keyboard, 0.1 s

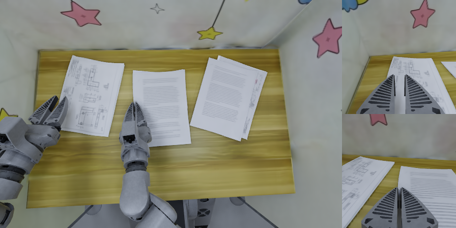R -110 610 119, -14 54 83, 99 0 16, 7. L -350 549 124, 5 54 84, 100 0 -6, 25. Base. Camera 637, 5 99 15, 100 -5 0

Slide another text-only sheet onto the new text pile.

R> x7
